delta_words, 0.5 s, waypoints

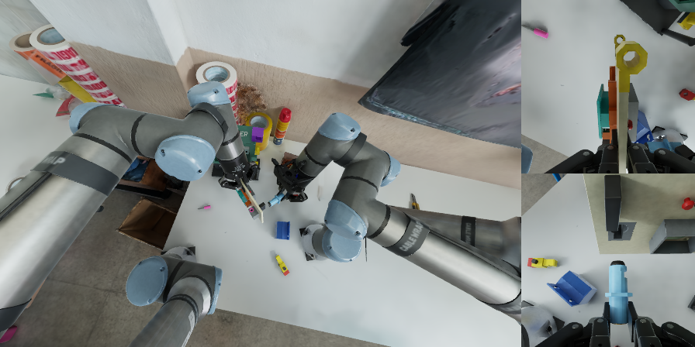R 119 547 139, -26 92 -29, -53 11 84, 21. L -18 511 156, 22 92 -31, 84 -2 54, 8. Camera 762, 7 92 38, 100 -7 0

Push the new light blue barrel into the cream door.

R left 22 up 2 near 11 tipaway 3 ccw 1 tipright 4 close 21 L right 0 close 8
